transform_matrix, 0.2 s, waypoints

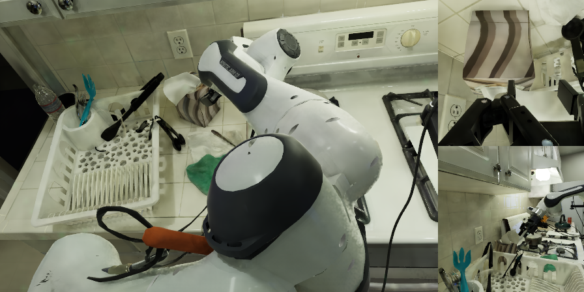R 629 -130 165, 38 62 -68, -85 53 0, 53. Camera -49 -270 772, 62 13 -78, 2 -99 -15
matrix: -0.363 -0.850 0.383 0.629 -0.580 0.528 0.621 -0.130 -0.729 0.003 -0.684 0.165; gripper: 0.053

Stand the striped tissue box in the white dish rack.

matrix: -0.371 -0.845 0.384 0.635 -0.583 0.534 0.612 -0.119 -0.723 0.003 -0.691 0.162
